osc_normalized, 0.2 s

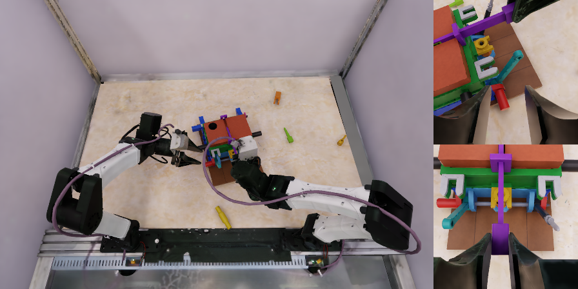R 233 -72 126, 86 23 -45, 26 -97 1, 18. L 253 68 143, -6 -96 -27, -99 9 -12, 39. Camera -159 -17 945, 49 3 -87, 0 -100 -3

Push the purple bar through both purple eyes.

[0.051, 0.016, -0.001, 0.000, 0.000, 0.000, 1.00, 0.000, 0.000, 0.000, 0.000, 0.000, 0.000, 0.07]
